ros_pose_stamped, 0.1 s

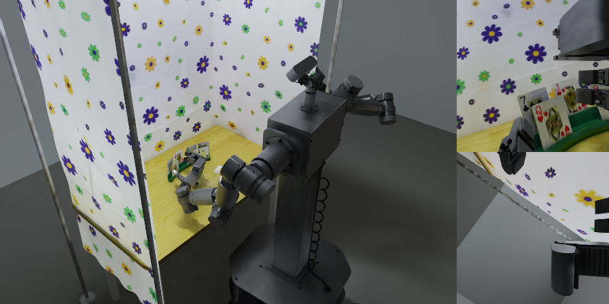R 339 -504 421, 94 -1 -33, -33 -1 -94, 124, tips -60 -29 152, -103 -169 146, -78 -190 142, -6 -90 64. L 600 97 95, 96 28 -4, 28 -93 23, 85, tips -59 66 140, -76 160 130, -55 187 129, -11 105 33. Camera -549 1265 1280, 49 -67 -56, -81 -59 0
right_pose: {position: {x: 0.3386, y: -0.5036, z: 0.4208}, orientation: {x: -0.578, y: 0.577, z: -0.412, w: 0.403}}
right_gripper: {position: 0.1236}
right_thumb: {thumb_x: -0.0603, thumb_y: -0.0287, thumb_z: 0.1518}
right_index: {index_x: -0.1028, index_y: -0.1694, index_z: 0.1459}
right_middle: {middle_x: -0.0782, middle_y: -0.1897, middle_z: 0.1423}
right_ring: {ring_x: -0.0055, ring_y: -0.0899, ring_z: 0.0639}
left_pose: {position: {x: 0.6002, y: 0.0971, z: 0.0949}, orientation: {x: -0.698, y: -0.184, z: -0.692, w: 0.015}}
left_gripper: {position: 0.0848}
left_thumb: {thumb_x: -0.0586, thumb_y: 0.0659, thumb_z: 0.1398}
left_index: {index_x: -0.0761, index_y: 0.1597, index_z: 0.1302}
left_middle: {middle_x: -0.0550, middle_y: 0.1873, middle_z: 0.1293}
left_ring: {ring_x: -0.0109, ring_y: 0.1047, ring_z: 0.0326}

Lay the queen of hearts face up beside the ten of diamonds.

right_pose: {position: {x: 0.3387, y: -0.5038, z: 0.4208}, orientation: {x: -0.578, y: 0.577, z: -0.413, w: 0.404}}
right_gripper: {position: 0.1240}
right_thumb: {thumb_x: -0.0604, thumb_y: -0.0284, thumb_z: 0.1519}
right_middle: {middle_x: -0.0786, middle_y: -0.1902, middle_z: 0.1422}
left_pose: {position: {x: 0.6053, y: 0.0920, z: 0.0904}, orientation: {x: -0.688, y: -0.166, z: -0.707, w: 0.012}}
left_gripper: {position: 0.0867}
left_ring: {ring_x: -0.0110, ring_y: 0.1047, ring_z: 0.0323}
